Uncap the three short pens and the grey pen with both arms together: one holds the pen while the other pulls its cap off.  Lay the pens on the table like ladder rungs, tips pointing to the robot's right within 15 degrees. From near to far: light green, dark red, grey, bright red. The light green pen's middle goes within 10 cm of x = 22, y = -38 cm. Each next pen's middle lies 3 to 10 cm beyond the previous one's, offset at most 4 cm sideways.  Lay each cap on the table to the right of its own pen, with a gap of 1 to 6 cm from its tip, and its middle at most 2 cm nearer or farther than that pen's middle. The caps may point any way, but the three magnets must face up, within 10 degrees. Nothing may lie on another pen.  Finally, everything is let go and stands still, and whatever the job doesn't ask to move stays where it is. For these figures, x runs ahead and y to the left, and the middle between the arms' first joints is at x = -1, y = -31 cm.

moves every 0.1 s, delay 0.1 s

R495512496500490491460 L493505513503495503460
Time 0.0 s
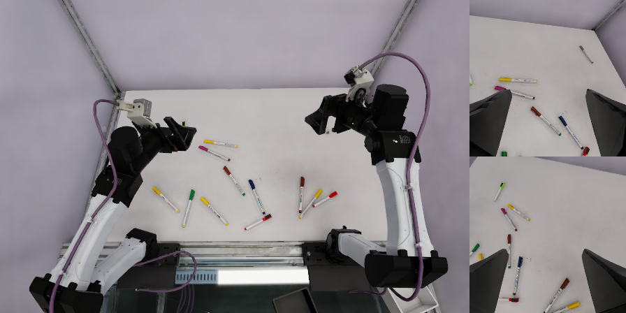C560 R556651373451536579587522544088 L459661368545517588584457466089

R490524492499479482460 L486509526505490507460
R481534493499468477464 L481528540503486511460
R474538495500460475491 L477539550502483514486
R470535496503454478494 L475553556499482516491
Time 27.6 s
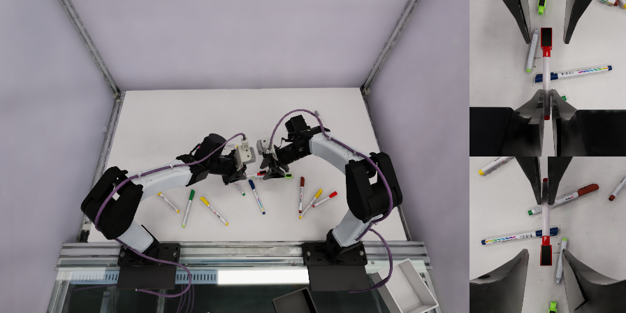C560 R518714357418555485481500598027 L507716355582556513516499401008

R499500501500500500472
R499500501500500500488
R500500501500500500488
R500499501500500500488
R504503502500501498490 L495506498497499502493
R509505504500502495490 L490512497495498505493
R513508505500504493490 L486517494494498507493
R517510506501505492490 L481522492492497509493
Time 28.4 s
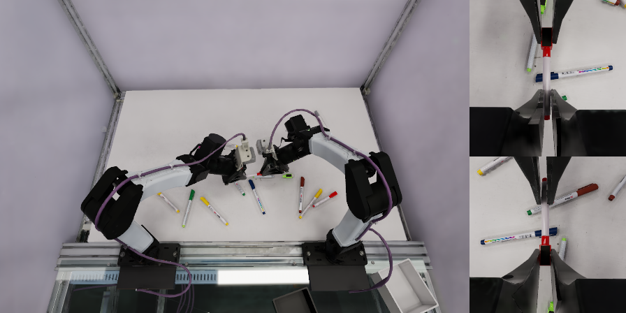C560 R518714357419556485481500598012 L507716355582556514517500401008

R519512506500505490490 L477526490490496511493
R522513506500505489490 L473529489489495512493
R524511506500505491490 L471527488490496511493
R524509506500504493490 L471523488491497509493
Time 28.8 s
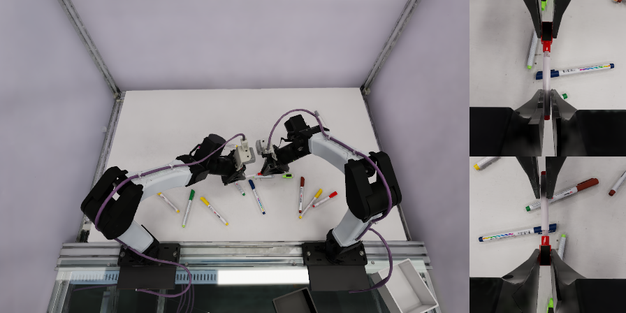C560 R521716358422561487484500599012 L504720354579560514519497402008

R517499501500500500490 L482504493497500502493
R510494496499496505490 L493485500504503495493
R505491494499494507490 L499475503507504492493
R502489492498494509490 L503474502508506491493
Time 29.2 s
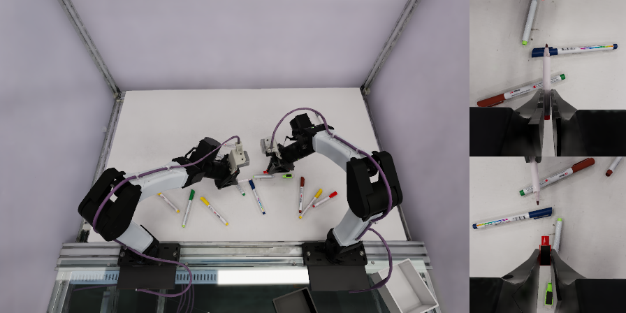C560 R524716360422562488485499599012 L499721353578561514521495402008

R509496503501497509490 L514485510508511491493
R518502515505499509490 L524496518507516492493
R534516530505506507490 L537511535505517495493
R544525538504510506490 L549520550504517496493
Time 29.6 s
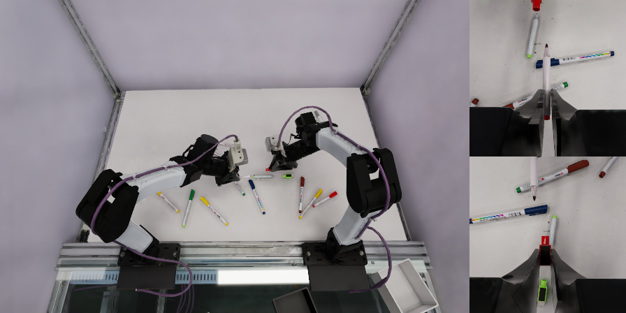C560 R529718364419558491486496599012 L503720356582557509512498401008

R544533535501511505490 L552524556504514496493
R540536531500510505490 L550527555504512496493
R523533520499505504490 L534524537503508497493
R510528512498502504490 L521520523502506497493
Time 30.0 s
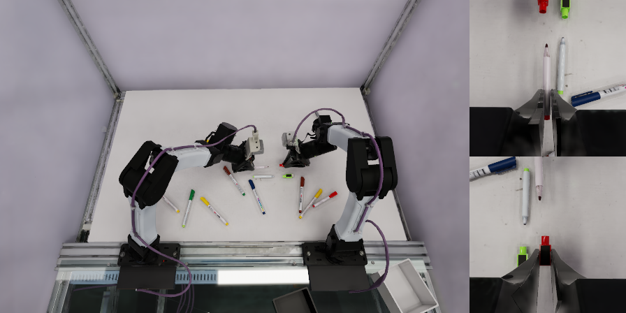C560 R543731374418558499499500600012 L518731373582557502503499400008

R501518506499499504490 L509514509500505498493
R498510504499499504490 L508509506500504497493
R499504502501499504490 L507506507500504498493
R500504498 L506505506500503498493
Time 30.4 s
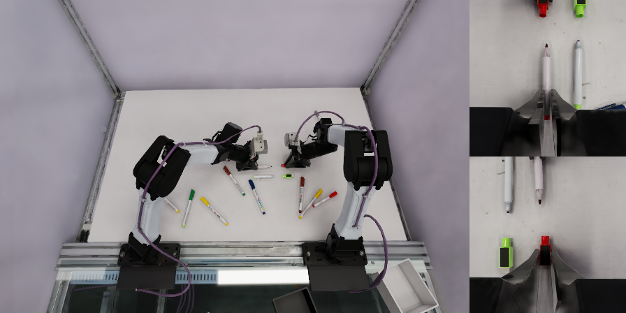C560 R544735377417556499500502600012 L519737374582557500502498400008

R501504496 L505501505500503498493
R501504495 L504500504501503498493
R501504495 L503500503500503498493
R501504495 L503500503500503498493
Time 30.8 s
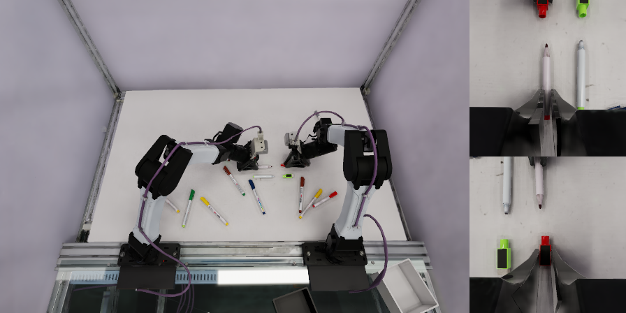C560 R544735377417556499500501600012 L520737374582557500501498400008

R501504495 L503500503500503498493
R500503494 L503500503500503498493
R501503494 L503500503
R501503494 L501500502
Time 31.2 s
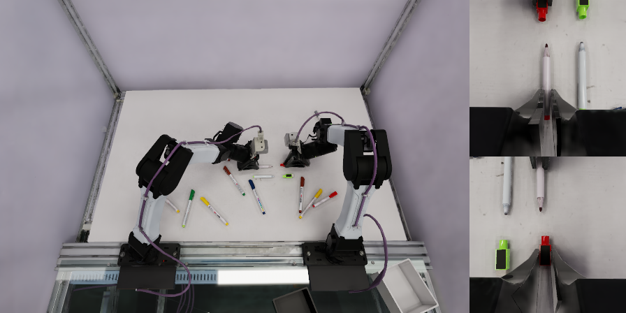C560 R543735377416554499498499600012 L521737375583556499500498400008

R501503495
R501503496
R501504496497500499490
R502503497497500498490
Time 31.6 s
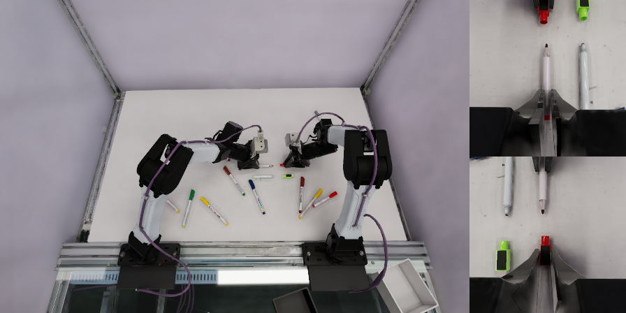C560 R543735377415553499499499600012 L521737375583555498498499400008

R502503497498500498490
R502503497498500498490
R502503497498500498490
R502503497498500498490
R502503497
R502503497
R501503497
R501502497
R501502497
R502502498
R502502498
R502502498
R501502498
R501502498
R501502498
R502502498498500499527 L500500500500500500528
R502502498498500499527 L500500500500500500528
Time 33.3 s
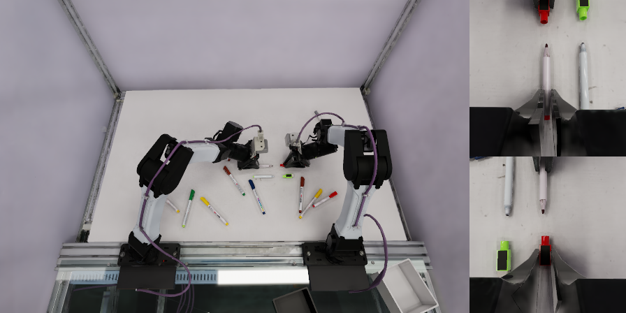C560 R543735376415553499499500600013 L521737375583555498498498400009

R501502498498500499525 L500500500500500500525
R501502505
R501502508504500499500
R501502508504500499500
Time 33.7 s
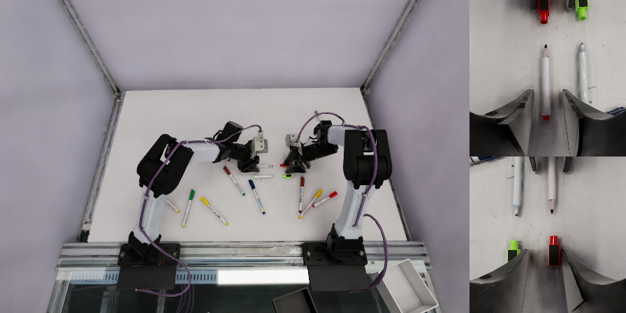C560 R543735374415553496499505600038 L521737375583555497498498400034

R501502508504500499500
R501489510508500499500 L501487501503499499500
R501477511512500499500 L501474502505499497500
R501470509514500499500 L501463501507499496500
R501463508516500499500 L500452501509499494500
R508460521511509496500 L497444502498488493500
R515458536505517492500 L493445502485478492500
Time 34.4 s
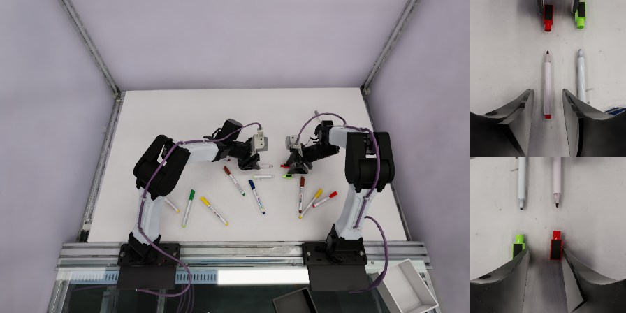C560 R545733373419559498499502600038 L521729376585552500499502400034

R526461561501530488500 L486453503473468490500
R536461584500540486500 L480461504467463489500
R542462598503547488500 L476467505464461487500
R544467602504550491500 L477467507465460484500
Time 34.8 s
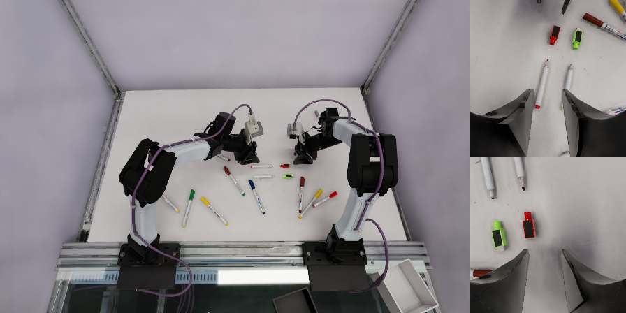C560 R555728387434573515528506596038 L516719376587548512528474408034

R545474600506552496500 L477466508466460481500
R544474600509553499500 L477466508467461478500
R544472599514551502500 L476466508468462476500
R543468600518549504500 L475466509470463475500
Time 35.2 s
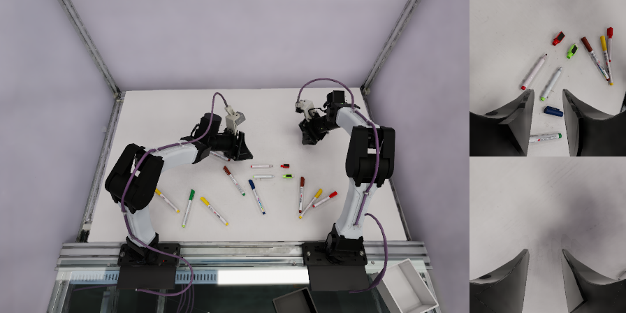C560 R569731409456582537569505572038 L508714377585544528551440438034

R539469596521542506500 L475470506473467476500
R537470591522537506500 L475473504476470477500
R530472580521527506500 L476478502483476481500
R525473572521520506500 L477481501489480485500
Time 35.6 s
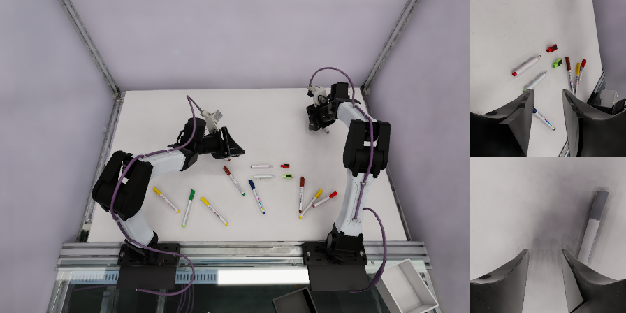C560 R581736428475581553591501541038 L500711377582540541552418476034

R515467557520512505500 L485482502496487490500
R507465543519506504500 L492483503501492493500
R502464532516502504500 L498484504504495496500
R499464529516500503500 L498487503505497497500
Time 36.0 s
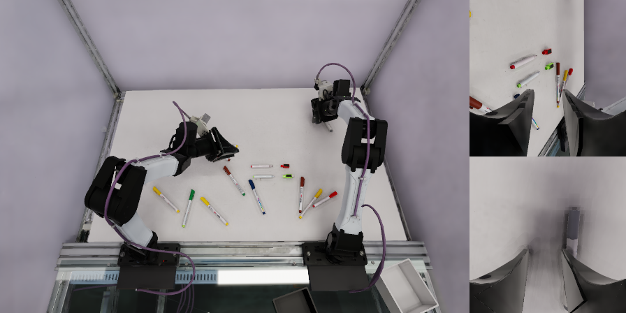C560 R585736435480579559595500531038 L497710377580538545549414487034

R499464529516500503500 L498488503506497498500
R499464529516500503500 L498488502506497498500
R499465528515499503500 L498489502505497498500
R499468525514499502500 L499491502504498499500
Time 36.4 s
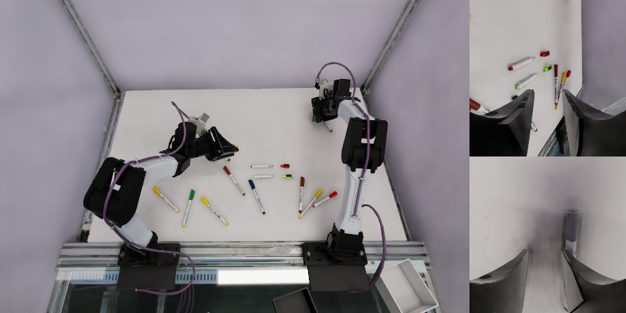C560 R585734437480576562595501530038 L496708377580536548548413486034

R499474519512498502500 L500496502
R498483512508499501500
R498488506505499500500 L501503499
R499492502 L501503499
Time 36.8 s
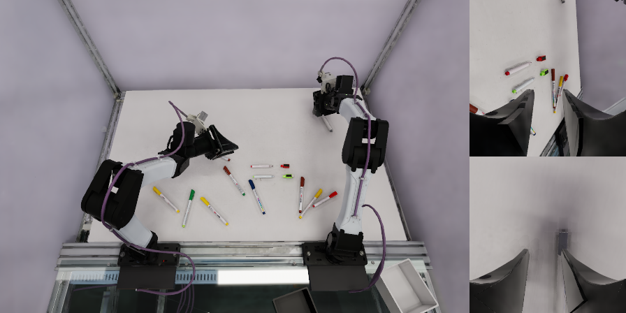C560 R585729442478570568595500531038 L496706378579534550547413484034

R499494499 L501503498
R499495498 L501503498
R499496497 L501503498
R499497497 L500503499
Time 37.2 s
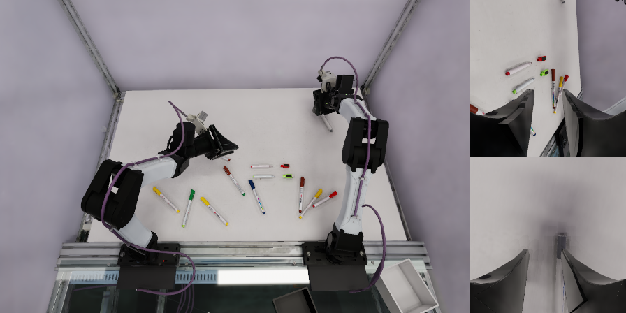C560 R585728443478569569595499531038 L496706378579534550547413484034

R499498497 L500503499
R500502497 L500503499
R500504497 L500503499
R500506497 L500502499
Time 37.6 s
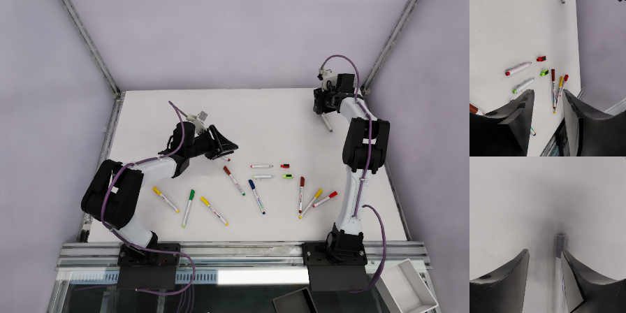C560 R585727443478568570595499531038 L496706378579534550547413484034

R500504498 L499502500
R501503498 L500502499
R501503499 L500502499
R501503499 L500502499
R501502499 L500502499
R501502499 L500502500
R501502499 L500502499
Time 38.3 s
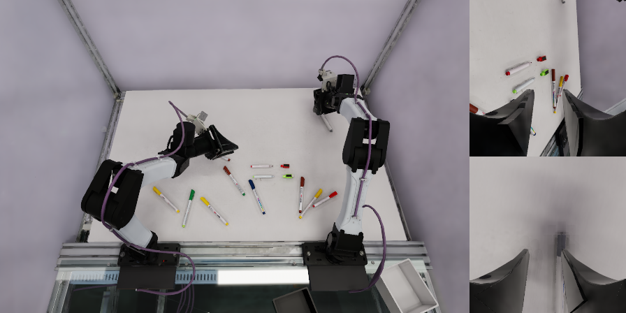C560 R585727442479569569595499531038 L496706378579534550547413484034

R500502499
R500502499
hold
hold
hold
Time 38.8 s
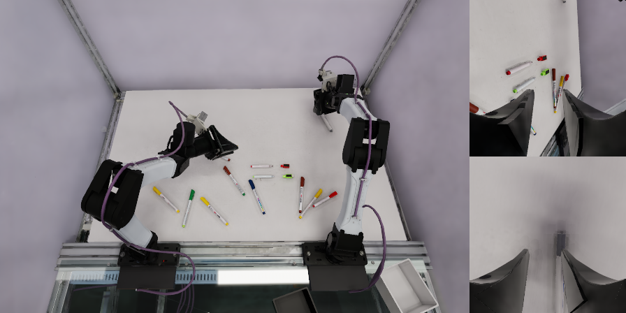C560 R585727442479569569595499530038 L496706378579535550548414484034

hold
R511503505499502500500
R522505509498504500500
R520511511498503501500
R516521512498502501500
R508535506495501501500
R500540504494500501500
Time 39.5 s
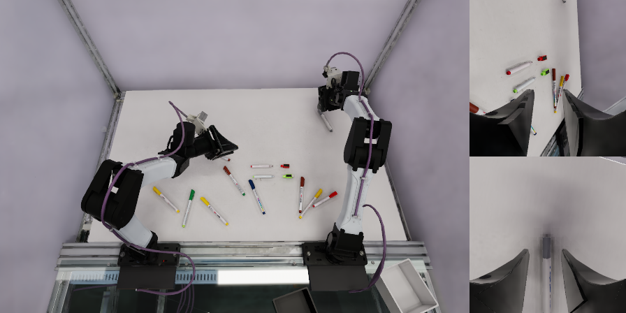C560 R590728445481569570596499527038 L496706378579535550548414484034

R499533505495499501500
R500523506
R500513506
R500509506
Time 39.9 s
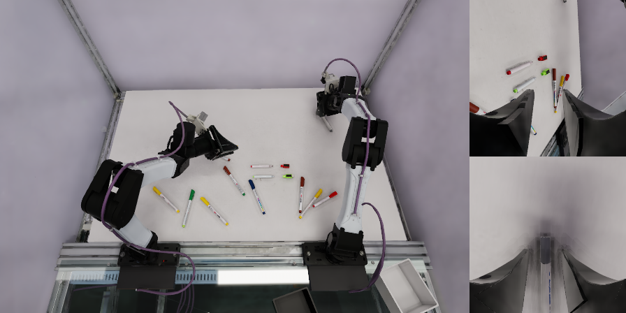C560 R590735445481572566596501527038 L496707378579535550548414485034

R500508505
R500508505
R500509505
R499509505
R499509504
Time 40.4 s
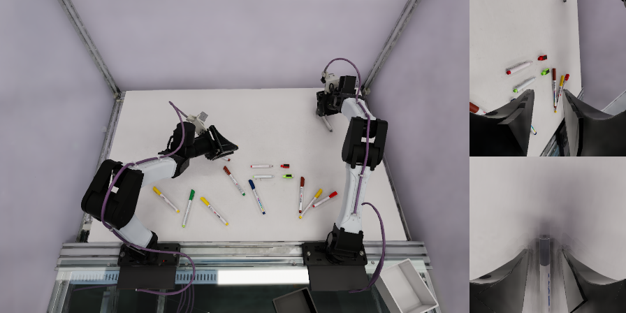C560 R590735446481572567596501527038 L496706378579535550548413485034

R499507501
R499504500
R499504499
R499504499
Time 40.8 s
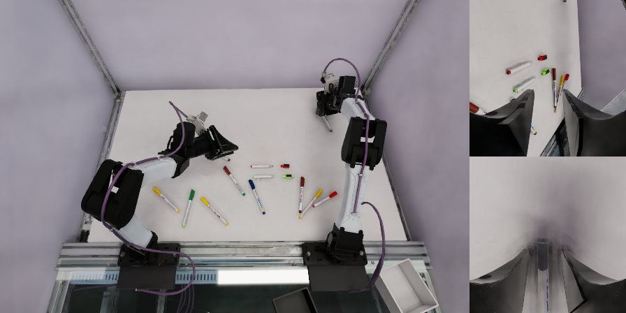C560 R590736446481572567596500528038 L496706378579535550548413485034

R499504499
R499504499
R499504499
R499504499
R500504499
R500504499
R500504498
R499504498
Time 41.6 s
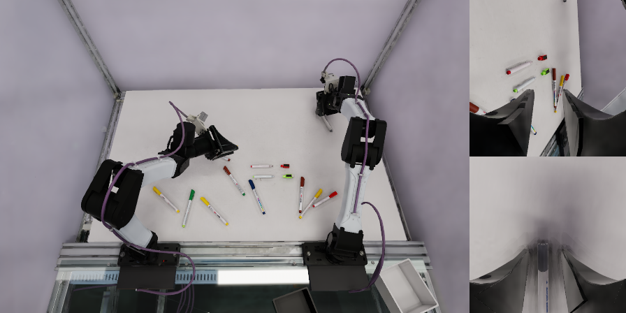C560 R590736447480571567596500528038 L496706378579535550548413485034

R500504498
R499504498498501500461 L500500500500500499507
R500504498498501500461 L500500500500500499507
R499503497498501501473 L500500500500500499506
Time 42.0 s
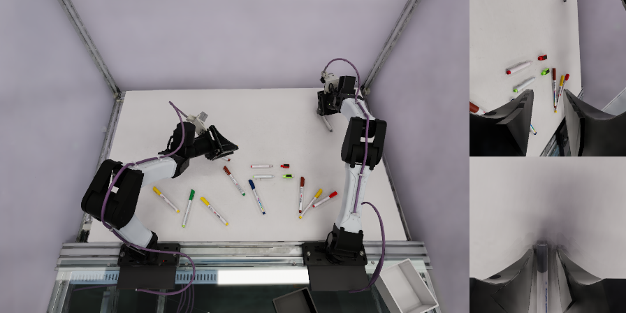C560 R590736447481571568596499528011 L496707377579535550548413485041

R499503496498501501489 L501498501
R499503496498501501489 L501497502
R499504496498501501489 L501496501
R499489497500501500490 L502497503
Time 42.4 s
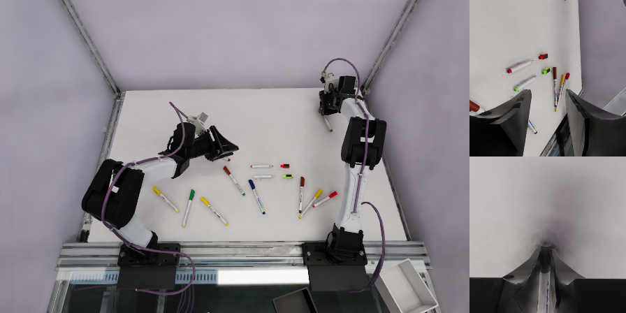C560 R590736447481571568596499528011 L496707377580535549548413485041

R499475498503501500490 L503498505502500499500
R500454499507502500490 L504501506
R500434501511503501490 L505501507
R485417499516512511490 L506501508
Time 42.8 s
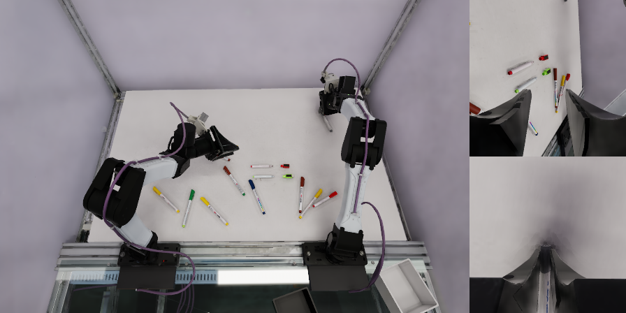C560 R590736446480572567596501527011 L496709378580535549548413485041

R471400503522521520490 L506499509
R449403493523525528490 L508498511
R433410488524526532490 L509497511
R424425480523525536490 L511496512503499499500
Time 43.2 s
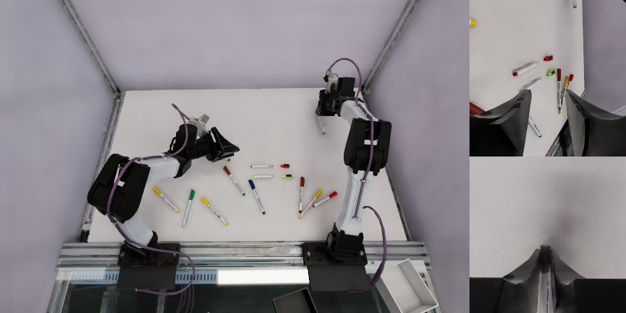C560 R579725437480567572598520508011 L497712379579536549548413486041

R424437476521525539490 L513495513503499499500
R428442477520526542490 L513494513503498499500
R431442478520526544490 L512494513503498499500
R431441477520524544490 L511494513503498499500
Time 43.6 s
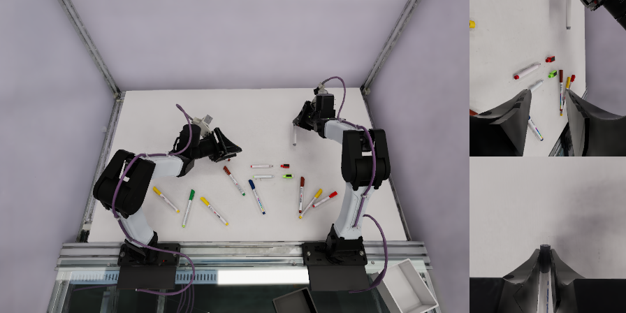C560 R554726420476560576585551487011 L499715380580537548548413486041

R430442476519522545490 L511494513503498499500
R433448474517518539490 L511493512503498499500
R436455473515514535490 L511493511503498499500
R446457479514509526490 L511492510503498499500
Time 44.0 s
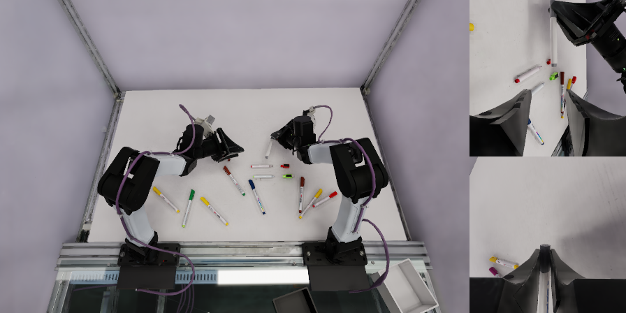C560 R532728404470553579563573474011 L501716381580537547548413486041

R454457484514506520490 L511493510503498499500
R473452500515505514490 L508492510503498499500
R488450510516506511490 L507491510503498499500
R498451516516506508490 L505489510503498499500
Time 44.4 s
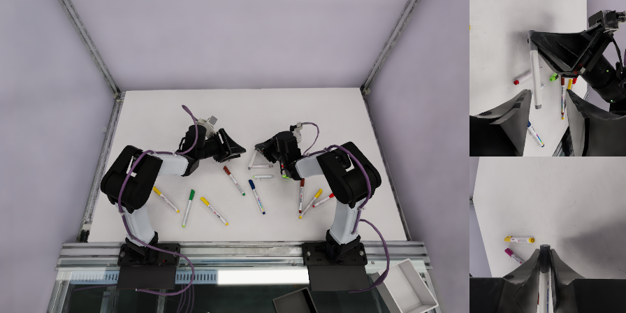C560 R520729395464551578554579473011 L503717381580537547548413486041

R501453516515505507490 L505488510504498499500
R501455514515504506490 L505489509504498499500
R501455514514504506490 L504489509503498499500
R500458512513503505490 L504490508503498499500
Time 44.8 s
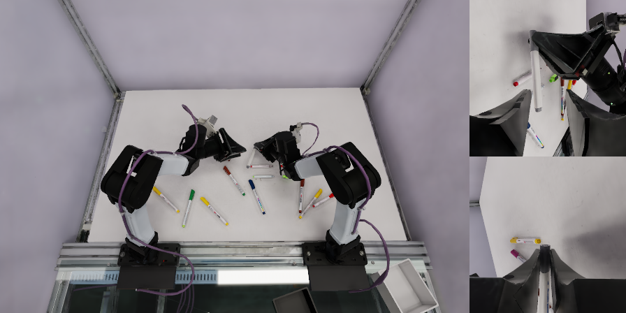C560 R520726397466547581552582474011 L503716382580536548548413485041

R500467510511502504490 L503494505
R500481506507501502490 L501498502
R500495503
R500503500
